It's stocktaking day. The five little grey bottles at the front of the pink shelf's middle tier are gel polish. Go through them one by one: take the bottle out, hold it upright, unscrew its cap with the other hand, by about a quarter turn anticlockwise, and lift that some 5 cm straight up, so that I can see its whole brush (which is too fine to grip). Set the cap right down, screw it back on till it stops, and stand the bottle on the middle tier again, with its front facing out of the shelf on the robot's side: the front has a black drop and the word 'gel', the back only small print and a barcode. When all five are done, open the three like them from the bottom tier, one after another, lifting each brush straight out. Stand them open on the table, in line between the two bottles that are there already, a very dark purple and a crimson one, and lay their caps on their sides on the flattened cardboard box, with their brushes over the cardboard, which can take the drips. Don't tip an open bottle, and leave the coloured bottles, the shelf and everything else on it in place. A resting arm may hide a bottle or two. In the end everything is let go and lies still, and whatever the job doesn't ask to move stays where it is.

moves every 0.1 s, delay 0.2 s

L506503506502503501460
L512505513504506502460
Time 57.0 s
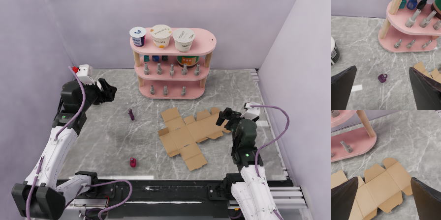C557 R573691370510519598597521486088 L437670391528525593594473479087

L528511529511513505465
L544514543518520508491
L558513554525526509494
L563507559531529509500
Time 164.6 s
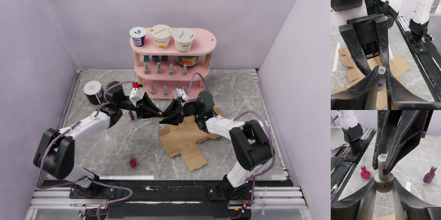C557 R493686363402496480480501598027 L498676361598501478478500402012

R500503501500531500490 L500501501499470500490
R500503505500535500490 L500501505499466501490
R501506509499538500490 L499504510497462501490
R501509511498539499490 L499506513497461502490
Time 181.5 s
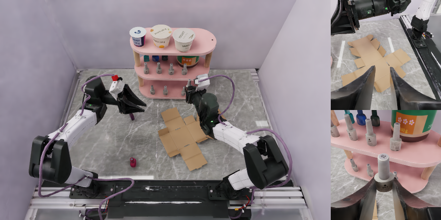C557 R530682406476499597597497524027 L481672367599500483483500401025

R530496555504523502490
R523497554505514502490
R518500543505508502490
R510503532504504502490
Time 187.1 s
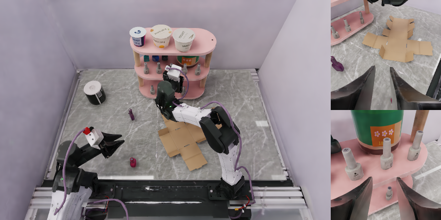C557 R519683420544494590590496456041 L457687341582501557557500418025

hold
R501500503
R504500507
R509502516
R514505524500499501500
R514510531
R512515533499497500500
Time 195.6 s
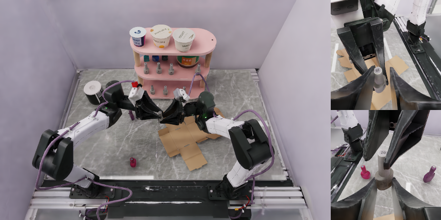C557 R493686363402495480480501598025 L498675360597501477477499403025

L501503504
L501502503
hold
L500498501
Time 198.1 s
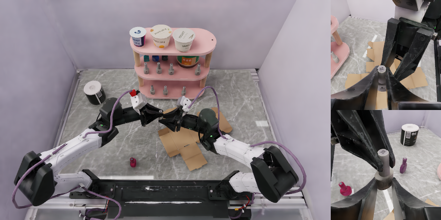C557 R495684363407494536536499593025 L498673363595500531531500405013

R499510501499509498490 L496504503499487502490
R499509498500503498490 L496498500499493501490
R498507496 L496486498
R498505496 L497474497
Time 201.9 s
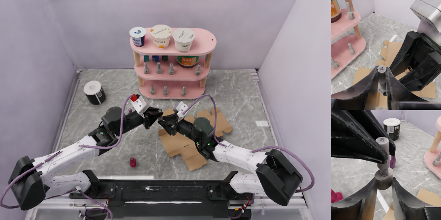C557 R495687363415497553553498585025 L497672363586500552552501414013

L500517501498500502490
L500515501
L500508500
hold
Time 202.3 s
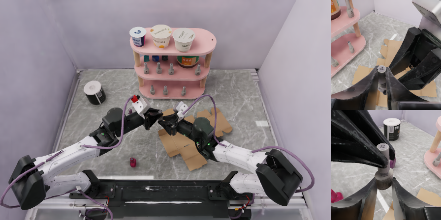C557 R495687363415497553553498585025 L497675363585502552552500415013

hold
hold
L500502500
R500499500500499500490 L500503500500502500490
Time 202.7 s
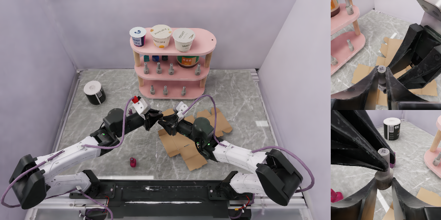C557 R495687363415497553553498585025 L497676363585502552552500415013

R499499500500492500490 L500504500500509500490
R499499499500485500490 L500505500500515501490
R498498499500476500490 L502505498500524501490
R496495498500470501490 L501502496500530501490
R495487498502466503490 L500497496501533500490
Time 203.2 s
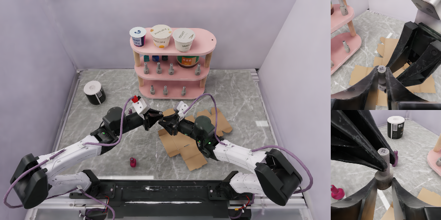C557 R495688363413498549549498587025 L497677363588502547547500412013

R495479498504465505490 L501490495501536499490
R496477496505463506490 L501487493502537498490
R497478493505462506490 L501488490502539498490
R497481490504462505490 L500488488502538499490
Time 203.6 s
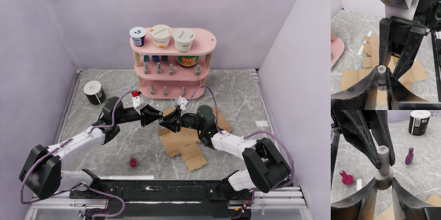C557 R495692364402501520520503598025 L498680364598503518518498402013

R497483487504463504490 L499486486502537499490
R498483487505470503490 L499486486501530499490
R499486488504477502490 L498488487501522499490
R499488489503485501490 L499491489501514500490
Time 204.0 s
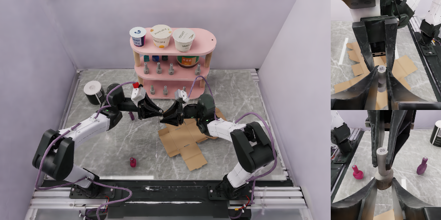C557 R494690366400497494494504600025 L498679365600502490490497400013

R498490494502491501490 L499492494500508500490
R498491497501494501490 L499493498500504500490
R498493499501496500490 L499496500
R498494500500497500490 L499497501
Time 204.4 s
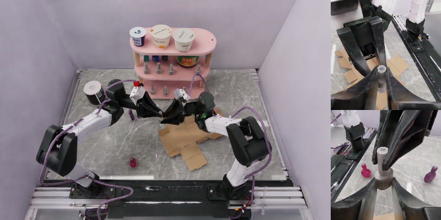C557 R494688363403495477477500597025 L498677361596501473473500404013

R498495500 L500497502
R498497501
R498499501 L500501502497499501490
R498500501 L500502501
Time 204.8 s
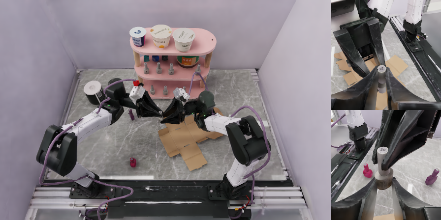C557 R494686363404495473473499596025 L498675361595500470470501405013

R498500501 L500502501
R499500502 L500502501
R499500502 L500502501
R499500502 L500502501
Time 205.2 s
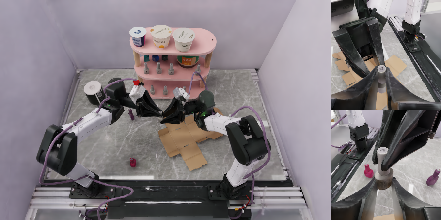C557 R494686362404495472472500596025 L498675361595500470470500405013

R499500502 L500502501
R499500502 L500502501
R499500502 L500502501
R499500502
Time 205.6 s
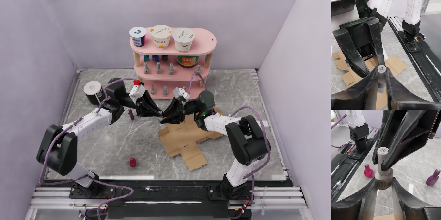C557 R494686362404495472472500596025 L498675361595500470470499405013

L500502500501500500514
L500501500501500500514
L494500502500499500513
L488498503500498500500
L472494506501495500500
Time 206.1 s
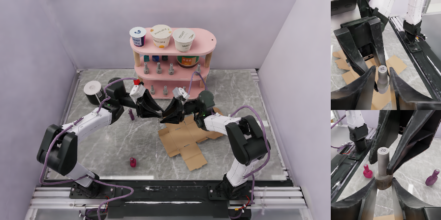C557 R493686363404495473473500596025 L498675361596500471471498404024

L458489509501493500500
R502501499 L453485507502492500500
R502500498 L455483504503493500500
R502500498 L471486494503499499500
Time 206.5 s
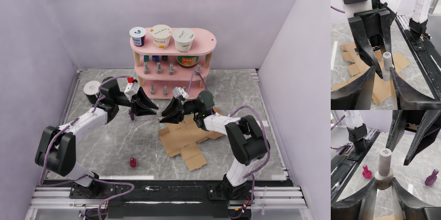C557 R493686363404494474474500597025 L490676367598501481481496402026

R502500498 L484490489502503500500
R502500498 L494494487501505500500
R501500498 L497493487501505500500
R501501498 L498492488503504499500
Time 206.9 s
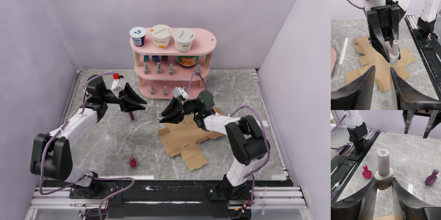C557 R493686363404494474474500597025 L481673371599501489489497401026

R501500498 L498490489504504499500
R501500499 L498490489504504499500
L498490489504504499500
L498491490503504499500
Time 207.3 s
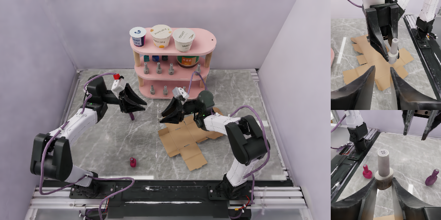C557 R493686363404494474473500596025 L481674370599501488488495401026

L498493493502503499500
L499497496
hold
hold
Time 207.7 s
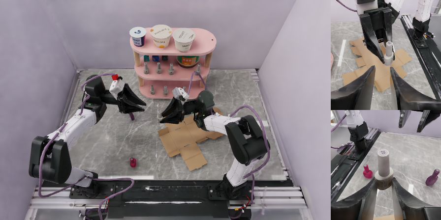C557 R493686363404495473473500596025 L480671367599501485485499401026

L500502501
L500502502
L500502502
L501502501
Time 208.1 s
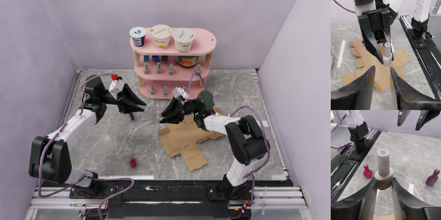C557 R493686363404495473473500596025 L480671367599500484484499401026

L501502501
L501502501
L500501502
L500501502
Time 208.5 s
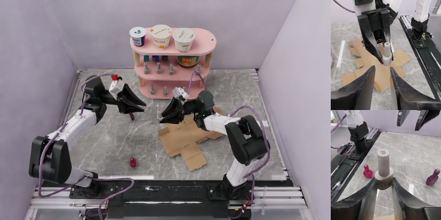C557 R493686363404495473473501596025 L480671367599500484484499401026

R501500500501505500490 L501500498500494499500
R501500500501510500490 L501499493500489498500
R501500501500525500490 L502495483500476496500
R501503504499538500490 L504486476503466494500
R499506507498544500490 L511482479505465493500
R498508512499545499490 L515484491504468494500
